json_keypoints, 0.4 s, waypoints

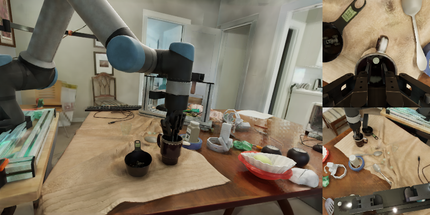R 596 -153 83, 0 0 -100, 71 71 0, 21. Camera 441 -631 302, 21 95 -22, 98 -20 9
{"arm": {"points": [595.9, -152.5, 203.1, 581.2, -167.0, 83.1, 610.3, -138.0, 83.1]}}

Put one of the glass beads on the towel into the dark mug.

{"arm": {"points": [596.1, -151.5, 226.4, 581.2, -165.8, 106.5, 610.1, -136.7, 106.4]}}
